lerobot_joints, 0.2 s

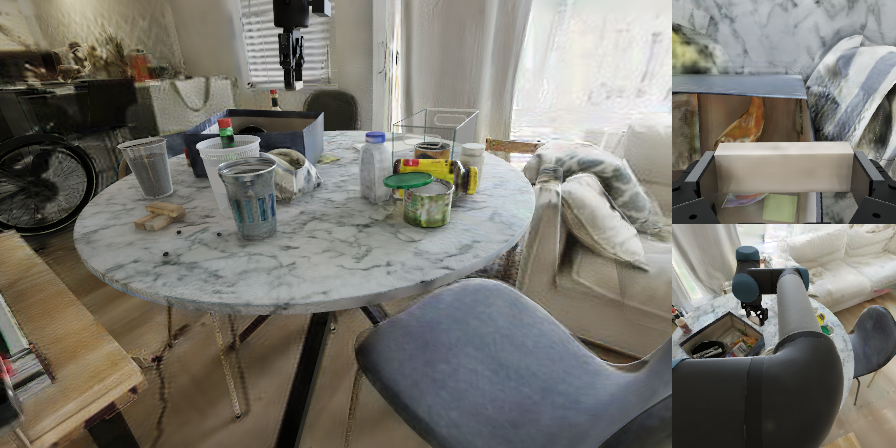R joints -197 -62 76 -101 -87 41, 680 -60 224, -3 6 -100, -85 -52 0, 71. Camera 105 -648 273, 68 57 -46, 62 -78 -5
{"j1.pos": -197.4, "j2.pos": -62.1, "j3.pos": 75.8, "j4.pos": -100.6, "j5.pos": -87.2, "j6.pos": 40.9, "grip.pos": 84}

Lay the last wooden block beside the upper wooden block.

{"j1.pos": -198.9, "j2.pos": -77.1, "j3.pos": 95.2, "j4.pos": -104.6, "j5.pos": -88.8, "j6.pos": 20.4, "grip.pos": 37}
